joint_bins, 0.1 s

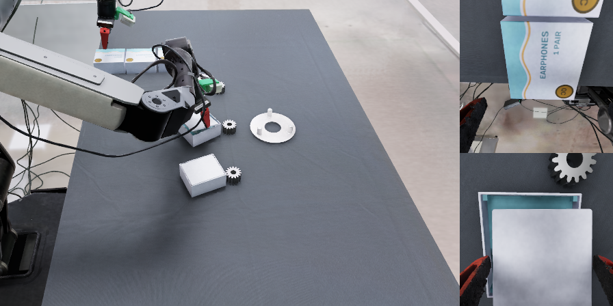R joints 21 165 -75 -35 -88 62, 428 -32 69, 23 5 -97, 48 -87 7, 77. L joints -14 97 -28 19 83 -70, 153 357 114, -17 -1 -99, -2 -100 1, 99. Camera 369 -921 820, 12 70 -71, 99 -14 4

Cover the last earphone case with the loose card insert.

128 130 125 128 128 128 180 128 128 128 128 128 128 255
